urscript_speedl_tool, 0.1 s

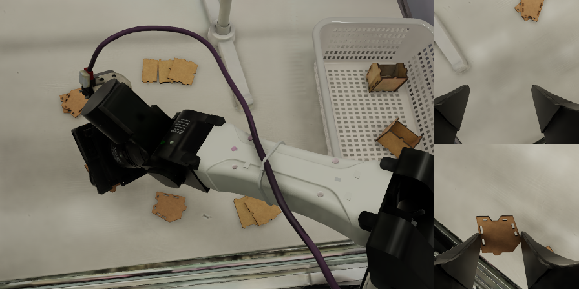R -125 616 194, -58 78 24, 73 36 58, 51. L -350 547 257, 28 77 58, 92 -4 -38, 80. Camera 719, 8 93 37, 100 -9 0

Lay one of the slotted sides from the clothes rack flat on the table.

speedl(in_tool([0.002, -0.070, 0.046, -0.16, -0.36, -0.63]), a=5) # right
rq_move(138) # right
speedl(in_tool([0.007, -0.022, -0.002, 0.02, -0.04, 0.01]), a=5) # left
rq_move(19) # left
